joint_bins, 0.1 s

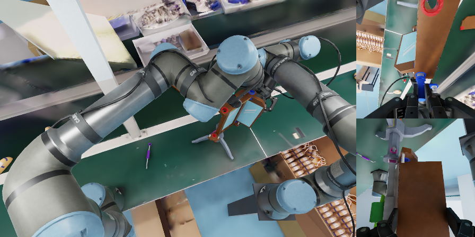R joints -74 -99 -97 -130 135 25, 313 -240 297, -75 50 -42, -55 -83 -1, 80. L joints -140 -95 -80 -60 89 181, 322 -209 465, 35 -43 -83, 78 63 1, 15. Camera -80 39 1008, 46 1 -89, -1 -100 -2

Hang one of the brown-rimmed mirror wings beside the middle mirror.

128 128 128 128 128 128 116 128 128 127 129 128 128 0
